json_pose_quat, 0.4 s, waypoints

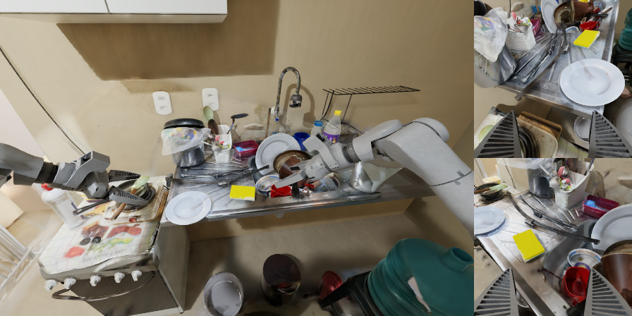R 576 -165 129, 45 54 -71, 77 -64 0, 119. L 534 387 114, 49 -52 -70, -84 -49 -21, 119. Base. Camera 53 26 567, 83 0 -56, -1 -100 -1
{"right": {"position": [0.576, -0.165, 0.129], "rotation": [0.163, -0.837, -0.392, -0.345], "gripper": 0.119}, "left": {"position": [0.534, 0.387, 0.114], "rotation": [0.099, 0.779, -0.493, 0.374], "gripper": 0.119}, "base": [0.000, 0.000, 0.000]}

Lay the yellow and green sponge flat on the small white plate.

{"right": {"position": [0.576, -0.165, 0.130], "rotation": [0.162, -0.837, -0.392, -0.346], "gripper": 0.120}, "left": {"rotation": [0.098, 0.780, -0.492, 0.374]}, "base": [0.020, -0.002, -0.006]}
